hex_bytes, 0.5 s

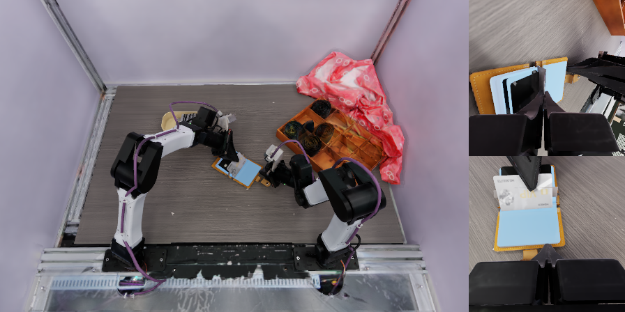R 85 947 464, -74 37 55, 59 0 80, 0. L -9 927 512, 77 64 4, 61 -71 -36, 0. Camera 966, -1 87 49, 100 2 0

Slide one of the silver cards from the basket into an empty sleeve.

800800800800800800FFF7F57EC7FE8347EE7F8FFF
